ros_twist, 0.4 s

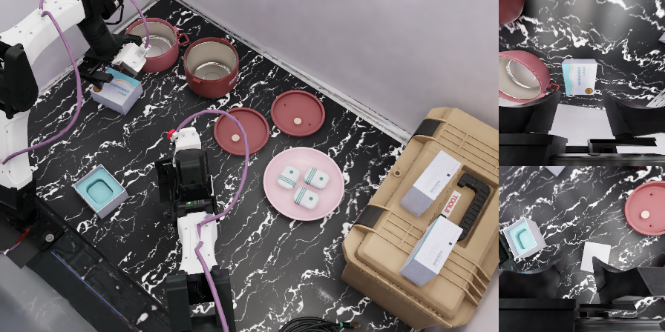R 280 56 89, 35 69 -63, 83 -54 -13, 58. L 384 383 114, 5 -30 -95, -98 -20 1, 91. Camera -17 -356 1131, 37 27 -89, 63 -77 3

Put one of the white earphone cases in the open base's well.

right_twist: {linear: {x: 0.086, y: -0.074, z: -0.008}, angular: {x: -0.16, y: 0.14, z: -0.37}}
right_gripper: {position: 0.058}
left_twist: {linear: {x: 0.000, y: 0.000, z: 0.000}, angular: {x: 0.00, y: 0.00, z: 0.00}}
left_gripper: {position: 0.092}
